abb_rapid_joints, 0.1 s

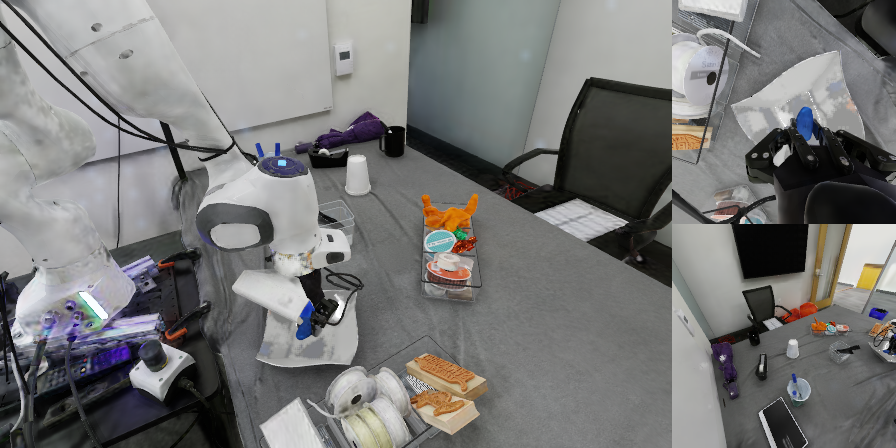R joints -56 22 16 -142 -20 163 -53, 374 -271 52, 0 -1 -100, -51 86 -1, 30. Camera 255 -726 608, 32 76 -57, 90 -43 -7
MoveAbsJ [-55.7,21.9,16.1,-142.4,-20.2,162.5,-53.2], vmax, fine, tool0;
g_MoveTo 29.7;

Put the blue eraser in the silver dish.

MoveAbsJ [-53.3,27.6,13.1,-139.4,-22.5,164.8,-51.5], vmax, fine, tool0;
g_MoveTo 0.1;
